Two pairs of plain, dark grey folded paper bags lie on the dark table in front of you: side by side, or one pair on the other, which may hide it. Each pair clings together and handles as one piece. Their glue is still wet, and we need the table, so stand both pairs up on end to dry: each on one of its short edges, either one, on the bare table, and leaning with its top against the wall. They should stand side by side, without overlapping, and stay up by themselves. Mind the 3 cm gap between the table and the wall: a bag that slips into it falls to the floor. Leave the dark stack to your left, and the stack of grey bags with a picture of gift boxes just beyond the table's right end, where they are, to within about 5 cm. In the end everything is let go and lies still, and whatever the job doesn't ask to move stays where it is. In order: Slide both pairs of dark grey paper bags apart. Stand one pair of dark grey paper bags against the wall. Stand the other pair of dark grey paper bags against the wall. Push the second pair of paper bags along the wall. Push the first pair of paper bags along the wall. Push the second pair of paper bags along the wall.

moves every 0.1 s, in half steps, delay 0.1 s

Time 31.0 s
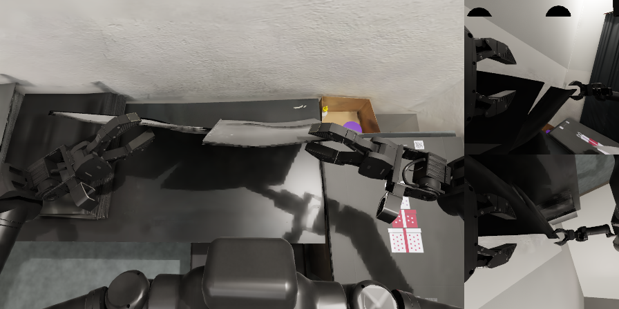C575 R532660304410517541496405530061e629651206 L440654311582501558513597480065e363648203

R499484542481508494500 L504492548478504505495
R497482543483506494494 L504490548480504502494
R500484554475508495494 L501492562472502503495
R499482546481508496493 L502492554478500503500
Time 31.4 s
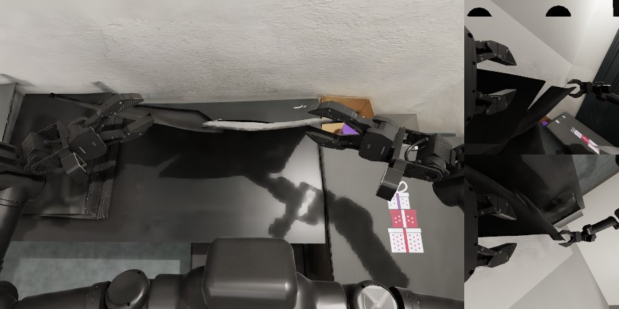C575 R532658314414528543495412547058e629652213 L440653322583514554510592461059e362654215

R499482546483508496491 L502488552480500502493
R501484556477508495492 L503492564474498503494
R498482553479506496495 L503490560478498503500
R499482557482506498492 L503488558480498502494
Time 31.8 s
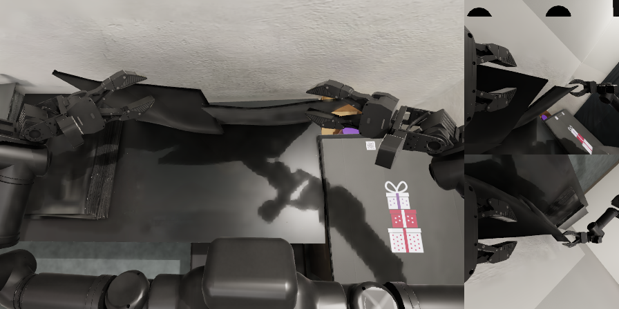C575 R533656324418538543495421561049e628654224 L441652334582526551508583445053e363661230

R502484566480508498494 L502492566478494503495
R500484568480508498495 L504492566478494503500
R498484569480506500494 L501494564480492504500
R498486571482506502495 L502498566478492505500
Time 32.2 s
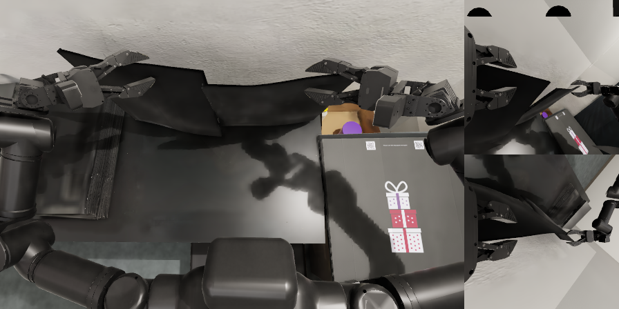C575 R534654337421546541498431573043e625655238 L440651347579536550509574433048e369665245

R500490568484506502500e471484562 L503498560480492504500
R500494568486506502500e468482558 L505500562482492504500
R502496572486506502500 L503504564483492506500
R501498558488504503500 L504506552485494506500
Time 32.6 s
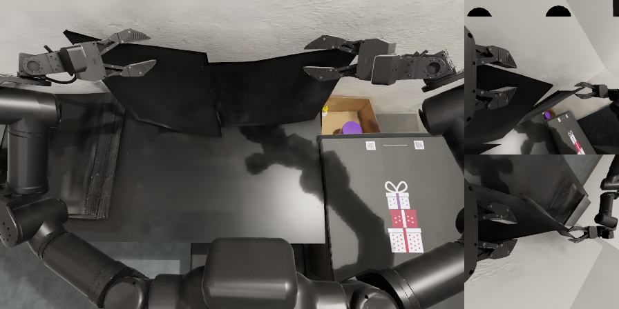C575 R534652351422549539502440580039e619654251 L440651360575545548511564424048e376663258

R501502560488504503500 L502504552485492506500
R502504568488506503500 L501508558483490508500
R500506552492506503500 L505506542489494505500
R502510548490504503505 L503508540489494505500
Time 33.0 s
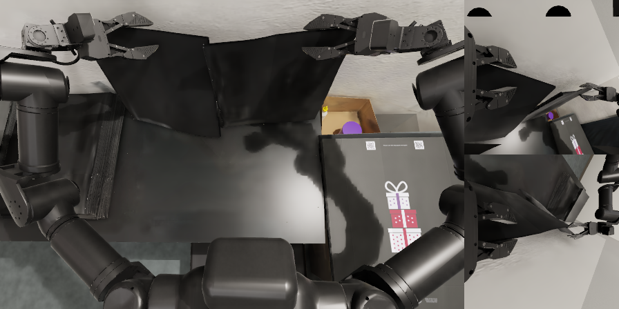C575 R534652363422550537506446584039e611652261 L441652370570554547513556418048e385659268

R505512558488506503505 L500514550485492510500
R501514564490506503505 L506498536501496506500
R499512561490504503500 L502480516518500502500
R500496538504502502500 L498476502524500501500
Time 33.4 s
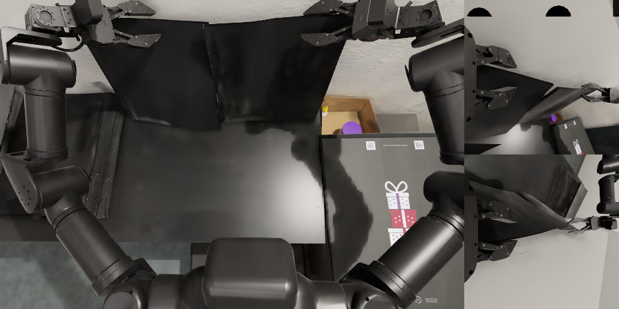C575 R534654374422550537511453587044e605652268 L441652378566557549514555417048e391655274

R500480516520502500500 L506478497524502501500
R502468502526500499505 L506476497526502501504
R504470498526500499500 L504478500526502501500
R502470498526500499506 L505480475522502501514
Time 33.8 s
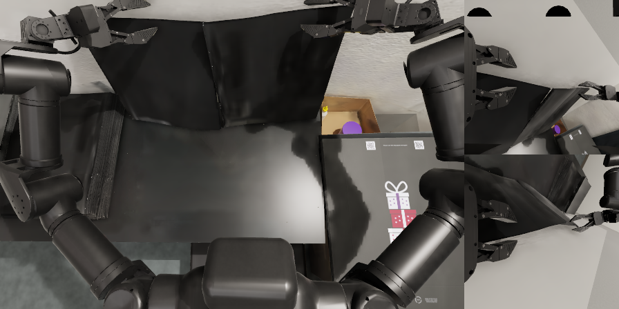C575 R534649378422545544512442581047e604652269 L440646379566546559515569429049e386657269

R502472498526500499500 L505482453518502502513e450508447
R500478482520500500513 L505490435518502502531e442508432
R502486466514500498512 L506502427517502504526
R502488462512498499509 L508508429514502502518
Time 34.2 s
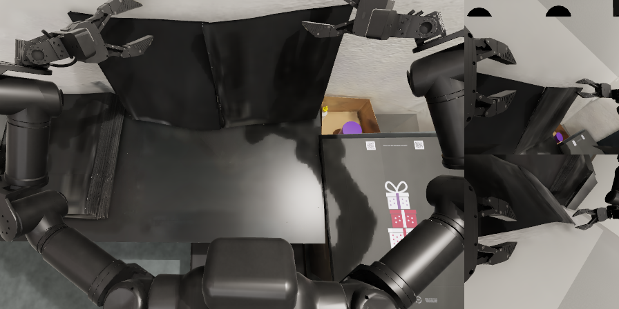C575 R534644376422537551512430570056e608654265 L440641369566537565515579440071e376659259

R502492449514498498525 L508504429512502503530
R501496436516500498523e549500438 L506506429512502503525
R500498434516500498517e547498434 L507506437512502503519
R499504456510498499507 L507508459506502501508
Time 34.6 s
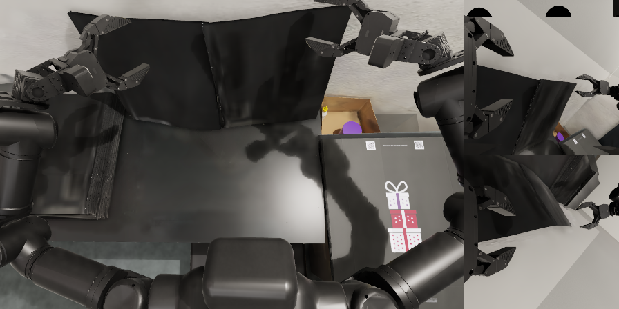C575 R534641366422532554512423562080e616654256 L440641356566530569515584448102e368661245

R498504464506498499525 L508508481
R500504466504500500524 L505506495
R502502466506500499519 L504504498
R501502474504500500508 L504504498
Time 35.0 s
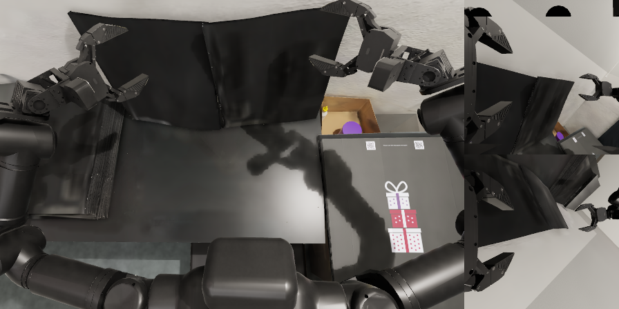C575 R534641359422529556512420558102e620655249 L440641352566529569515585450107e366660240

R499502478504500500500 L504504500
R500500482 L504504500
R502502484 L504504500
R500500486502500500500 L502502500
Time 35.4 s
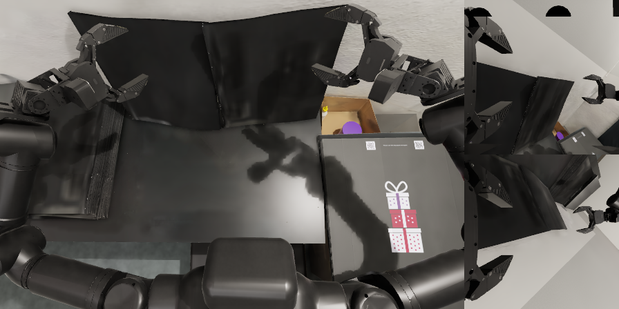C575 R534641355422528556512418556107e622655245 L440642352567529569515585449107e366660240

R500500486504500500500
R500502486
R501502490
R502500496
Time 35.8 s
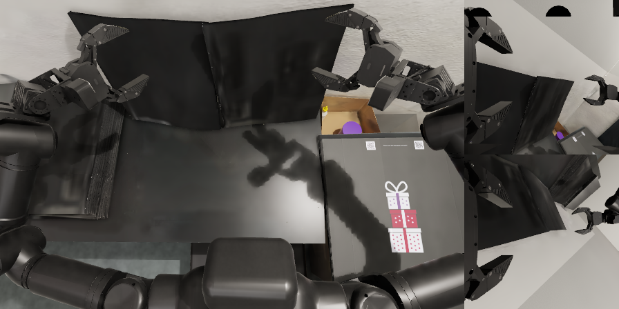C575 R534641352422527557512417555107e623655242 L440642352567529568514585449107e366660240

hold
hold
hold
L502530496501500506488
L501560492501502510488
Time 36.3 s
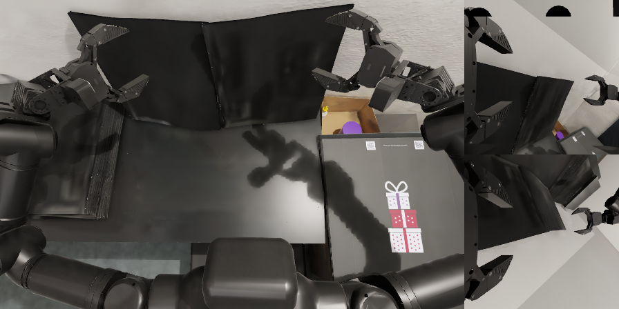C575 R534641352422527557512417555107e623655242 L440642352566530569514585450107e366661240

L503580488497504512489
L499552492497502506495
L501548492499502506486
L501562490501502510487
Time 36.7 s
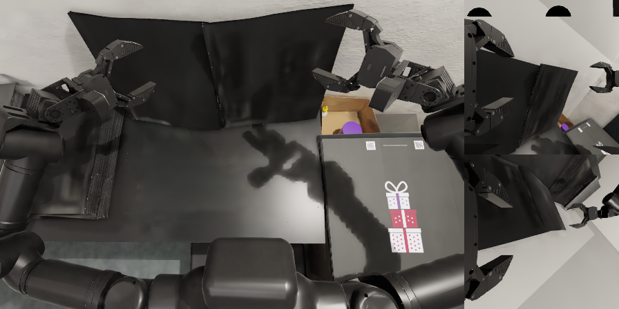C575 R534641352422527557512417555107e623655242 L441654350566534567507586450094e365662237

L503580488499504512489
L501550490499502506495
L499550492499502506487
L501562490501502510488
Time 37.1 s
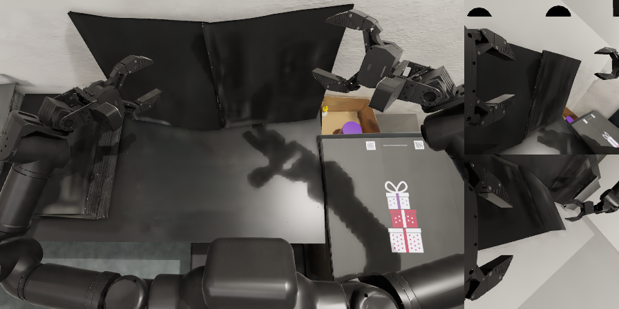C575 R534641352422527557512417555107e623655242 L441665349565538566501587450082e364662234

L502580486497504512490
L503550490497502506495
L499548492499502506486
L499562490501502510487
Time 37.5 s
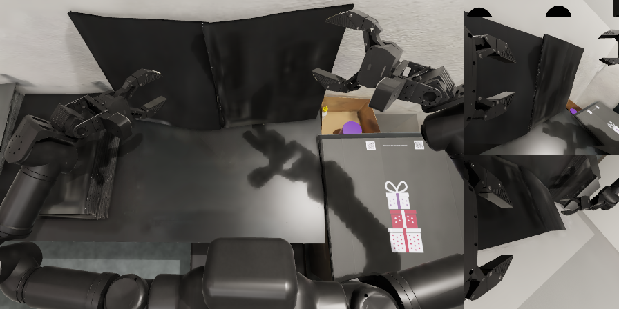C575 R534641352422527557512417555107e623655242 L441677347563542565494586450070e364663232

L500580486499504510490
L503550490499502506500
L499548490499502506486
L501560490501502510487
